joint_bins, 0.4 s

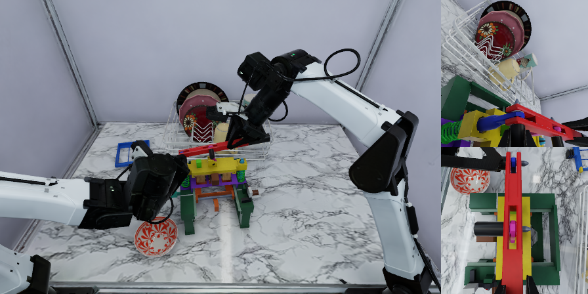R joints 41 126 139 -83 -27 -51, 304 -25 253, -7 55 -83, 99 13 0, 16. L joints -68 80 44 13 -51 -79, 260 103 230, 94 -24 -23, 7 -53 84, 13. Camera -186 11 652, 77 -1 -64, 0 -100 2

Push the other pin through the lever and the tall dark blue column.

128 127 126 129 128 128 81 127 128 128 128 129 128 142
